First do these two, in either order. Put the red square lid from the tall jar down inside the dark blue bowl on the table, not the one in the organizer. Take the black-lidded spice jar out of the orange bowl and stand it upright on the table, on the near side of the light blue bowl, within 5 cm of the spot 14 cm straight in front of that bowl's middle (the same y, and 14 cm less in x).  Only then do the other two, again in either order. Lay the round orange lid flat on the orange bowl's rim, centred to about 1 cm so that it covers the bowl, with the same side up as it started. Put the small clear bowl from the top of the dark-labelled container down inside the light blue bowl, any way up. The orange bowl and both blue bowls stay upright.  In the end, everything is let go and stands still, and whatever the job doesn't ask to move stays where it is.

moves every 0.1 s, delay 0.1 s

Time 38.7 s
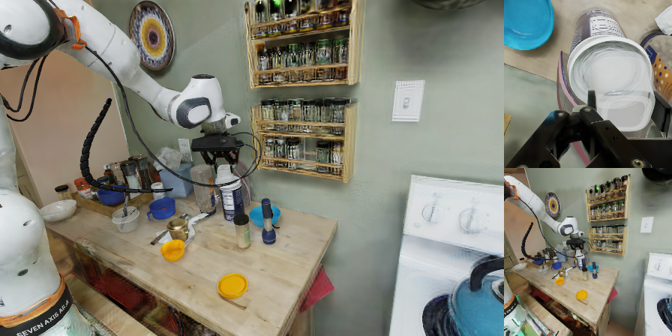C522 R465590468503597526401499514054e395478367

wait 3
R501489499500501500490
R501478499
R509469490500506500490
R517465482499510501490
R528471473499513501490
R536479468498515500490
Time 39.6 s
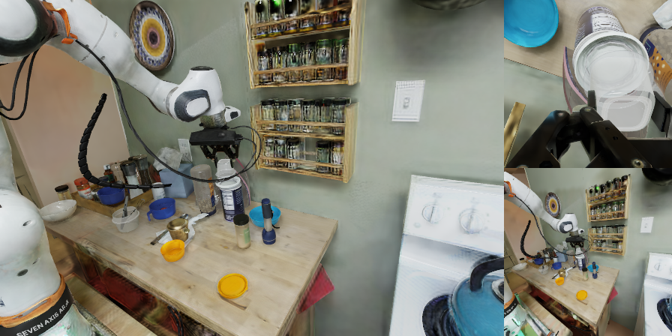C522 R467583466504596527402499519054e393477364

R532489472497513500490
R533501474497513500490
R534510476496513500490
R530513480496511500490
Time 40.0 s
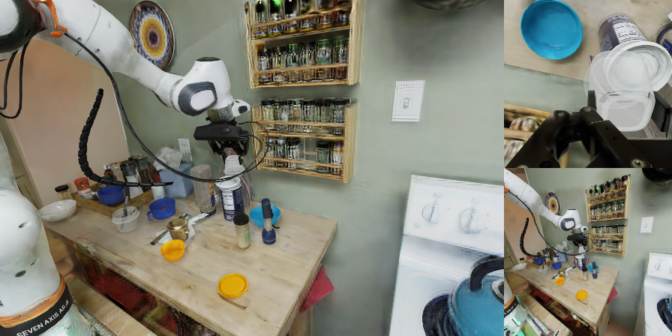C522 R476579458507596528405498531054e393476361

R533522483496512500490
R535530487497513499490
R535532491497513498490
R535539495498513498490
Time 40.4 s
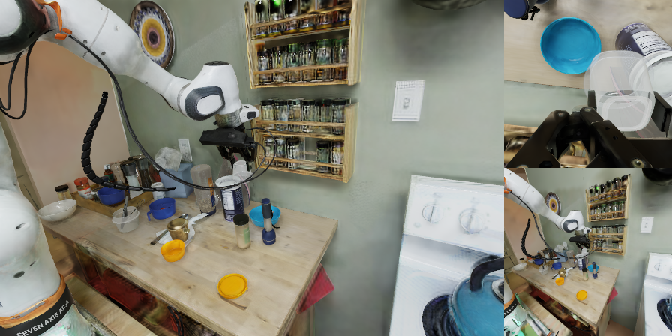C522 R483583452509596526409497542054e395477362

R534543499498514498490
R534546502498514499490
R527535504498511499490
R525534507498511499490
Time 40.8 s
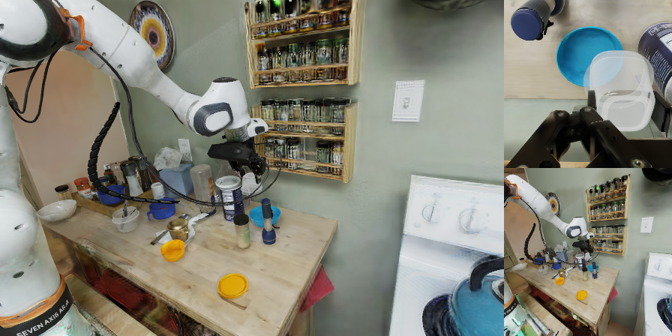C522 R490595449512597523415498553054e401479367

R523531510499510499490
R522530511499510499490
R521529511499509499490
R519525510499508499490
